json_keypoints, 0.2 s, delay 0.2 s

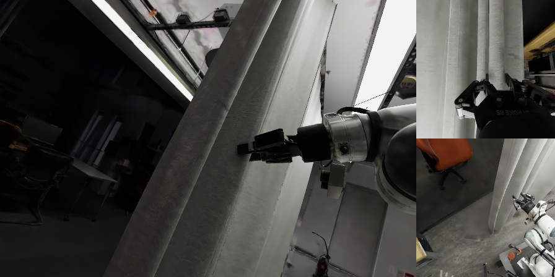R 481 47 559, 90 12 -42, -13 99 0, 49. Camera 247 456 462, 64 -74 20, -74 -54 39
{"arm": {"points": [372.8, 32.9, 610.0, 485.1, 13.2, 559.0, 476.0, 81.5, 559.2]}}

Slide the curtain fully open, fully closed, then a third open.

{"arm": {"points": [370.3, 34.8, 611.5, 485.4, -3.8, 560.8, 471.0, 103.1, 561.4]}}
